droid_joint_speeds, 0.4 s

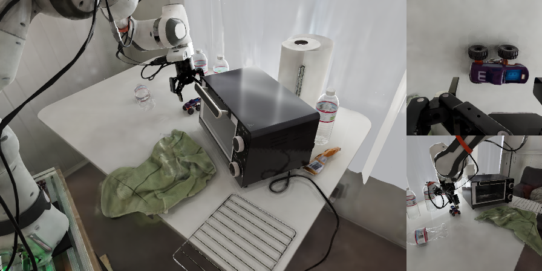R joints 22 41 3 -91 -15 125 126, 626 248 59, -2 -18 -98, 100 -3 -1, 87. Camera 159 -572 608, 41 67 -62, 82 -57 -7

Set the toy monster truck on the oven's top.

[0.00, 0.04, -0.01, 0.00, 0.00, 0.05, 0.00, 0.00]
